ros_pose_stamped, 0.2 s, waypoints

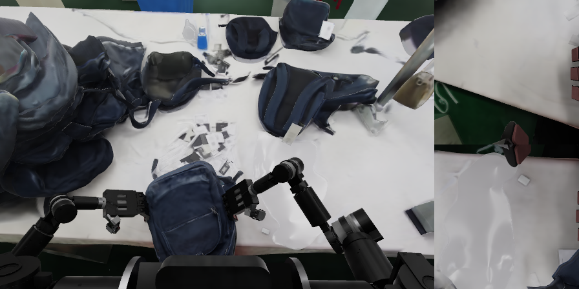R 364 -165 177, -73 -14 -67, 61 32 -73, 110, tips -37 85 165, 37 205 224, 33 232 200, 34 250 167. L 317 418 151, -71 -32 -63, -70 22 68, 111, tips -32 -92 164, 29 -211 209, 24 -239 185, 22 -256 154. Camera 28 -8 1390, 49 1 -87, 1 -100 0
right_pose: {position: {x: 0.3638, y: -0.1649, z: 0.1769}, orientation: {x: -0.507, y: -0.761, z: 0.285, w: 0.289}}
right_gripper: {position: 0.1104}
right_thumb: {thumb_x: -0.0369, thumb_y: 0.0854, thumb_z: 0.1654}
right_index: {index_x: 0.0368, index_y: 0.2050, index_z: 0.2238}
right_middle: {middle_x: 0.0333, middle_y: 0.2323, middle_z: 0.1996}
right_ring: {ring_x: 0.0338, ring_y: 0.2503, ring_z: 0.1672}
left_pose: {position: {x: 0.3173, y: 0.4181, z: 0.1512}, orientation: {x: 0.611, y: -0.664, z: -0.134, w: 0.410}}
left_gripper: {position: 0.1114}
left_thumb: {thumb_x: -0.0322, thumb_y: -0.0922, thumb_z: 0.1639}
left_index: {index_x: 0.0286, index_y: -0.2114, index_z: 0.2092}
left_middle: {middle_x: 0.0236, middle_y: -0.2387, middle_z: 0.1854}
left_ring: {ring_x: 0.0220, ring_y: -0.2565, ring_z: 0.1536}

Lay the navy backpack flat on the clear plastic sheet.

right_pose: {position: {x: 0.3678, y: -0.1818, z: 0.1768}, orientation: {x: -0.506, y: -0.761, z: 0.283, w: 0.290}}
right_gripper: {position: 0.1123}
right_thumb: {thumb_x: -0.0371, thumb_y: 0.0852, thumb_z: 0.1655}
right_index: {index_x: 0.0364, index_y: 0.2042, index_z: 0.2230}
right_middle: {middle_x: 0.0326, middle_y: 0.2319, middle_z: 0.1993}
right_ring: {ring_x: 0.0346, ring_y: 0.2503, ring_z: 0.1670}
left_pose: {position: {x: 0.3215, y: 0.3934, z: 0.1522}, orientation: {x: 0.610, y: -0.665, z: -0.133, w: 0.411}}
left_gripper: {position: 0.1129}
left_thumb: {thumb_x: -0.0323, thumb_y: -0.0920, thumb_z: 0.1641}
left_index: {index_x: 0.0291, index_y: -0.2108, index_z: 0.2086}
left_middle: {middle_x: 0.0237, middle_y: -0.2387, middle_z: 0.1854}
left_ring: {ring_x: 0.0219, ring_y: -0.2564, ring_z: 0.1535}
